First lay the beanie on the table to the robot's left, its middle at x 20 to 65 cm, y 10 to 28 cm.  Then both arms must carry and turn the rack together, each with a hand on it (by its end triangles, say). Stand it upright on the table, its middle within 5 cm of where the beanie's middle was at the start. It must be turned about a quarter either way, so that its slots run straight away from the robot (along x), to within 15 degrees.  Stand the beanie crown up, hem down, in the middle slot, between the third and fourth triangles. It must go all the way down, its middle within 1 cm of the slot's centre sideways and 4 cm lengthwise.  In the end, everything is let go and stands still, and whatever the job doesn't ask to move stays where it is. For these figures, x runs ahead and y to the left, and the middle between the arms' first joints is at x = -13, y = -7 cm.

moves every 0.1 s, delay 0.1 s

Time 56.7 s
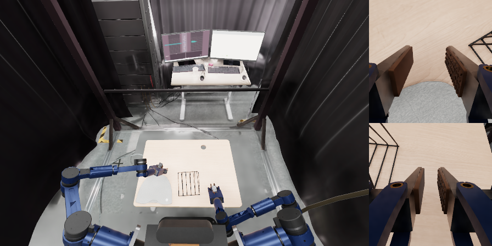C548 R544797365500566575599490509015 L453806401527581552589500454037

R502500500500499499500 L499501501499498499500
R502500500 L498501501499497499500
R503500500 L498501501499497499500
R503500500 L499501501
R502500500500499500500 L498501501499498500500
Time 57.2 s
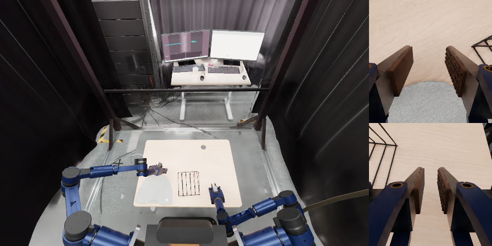C548 R546797365500566575599489510015 L452806402526581552591498458037

R502500500 L498501501498498500500
hold
hold
hold
hold
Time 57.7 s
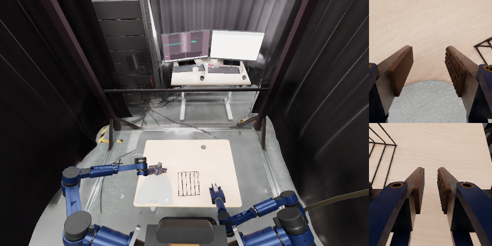C548 R546797365500566575599489510015 L451807402525582551592497460037

L499501500499498499500
L495503502497492498500
L489506505494485497500
L485509506491479495500
L483511506490474494500
L481511504488469494500
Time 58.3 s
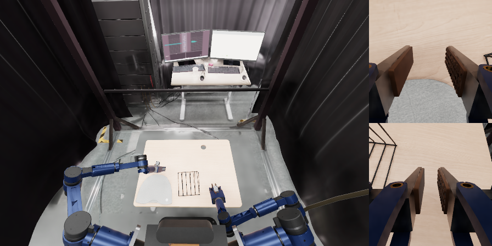C548 R546797365499566575599489510015 L446810404517586548598488486037

L480511502487465493500
L483510500487463492500
L485509496487461493500
L487507493487460493500
L493504491487461493500
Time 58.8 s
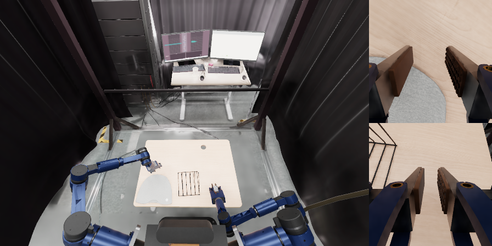C548 R546797365499566575599489510015 L436815403502595531580480557037

L496502490487462494500
L500499490489465495500
L503497490490468496500
L505497490491473497500
L506497492492478497500
